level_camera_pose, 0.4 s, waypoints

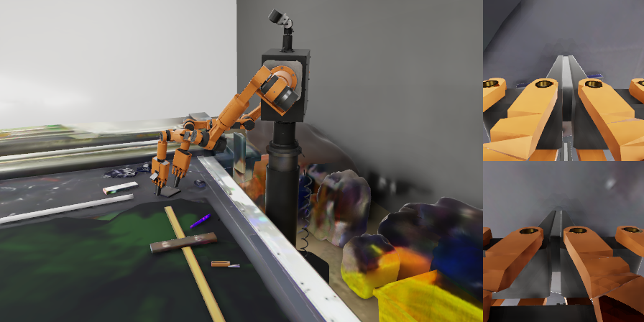R -341 873 2042, -26 96 7, 81 26 -53, 0. L -414 869 1928, -18 96 21, -80 -26 54, 0. Base. Camera 899, 0 34 94, 100 0 0
R415718761474596507581526447000 L397717732482596521420474554000 B500500500

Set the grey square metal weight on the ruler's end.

R416719760474596507581526447000 L396718731
